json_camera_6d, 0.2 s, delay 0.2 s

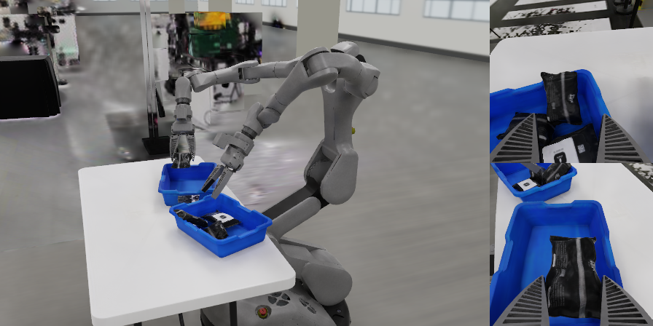R -268 -22 2040, 2 96 -27, -100 1 -4, 79. L -126 103 1694, -55 83 -10, -42 -17 89, 92. Base. Camera 808, 0 -94 -34
{"right": {"position": [-0.268, -0.022, 2.040], "rotation": [0.033, -0.276, -0.961, -0.999, 0.015, -0.038], "gripper": 0.079}, "left": {"position": [-0.126, 0.103, 1.694], "rotation": [-0.726, -0.529, -0.439, -0.418, -0.167, 0.893], "gripper": 0.092}, "base": [0.000, 0.000, 0.000]}

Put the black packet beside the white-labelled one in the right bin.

{"right": {"position": [-0.275, -0.027, 2.047], "rotation": [0.027, -0.282, -0.959, -0.999, 0.011, -0.031], "gripper": 0.074}, "left": {"position": [-0.128, 0.107, 1.692], "rotation": [-0.705, -0.522, -0.480, -0.475, -0.155, 0.866], "gripper": 0.093}, "base": [0.000, 0.000, 0.000]}
